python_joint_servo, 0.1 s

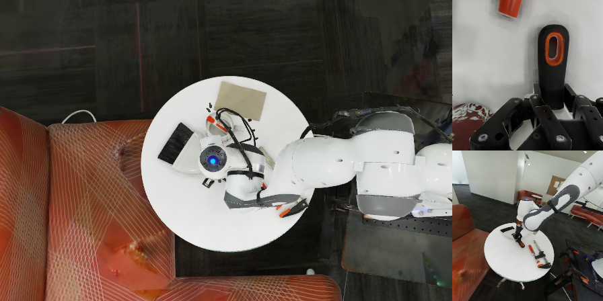R joints 6 46 -3 -103 3 149 25, 637 31 23, -1 -2 -100, 42 91 -3, 35. Camera 578 179 1422, 3 -16 -99, -99 -15 -1
arm.servo_j([0.110, 0.797, -0.053, -1.802, 0.051, 2.598, 0.442])
arm.gripper.move(0.035)

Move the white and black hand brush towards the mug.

arm.servo_j([0.087, 0.803, -0.029, -1.803, 0.061, 2.615, 0.410])
arm.gripper.move(0.060)
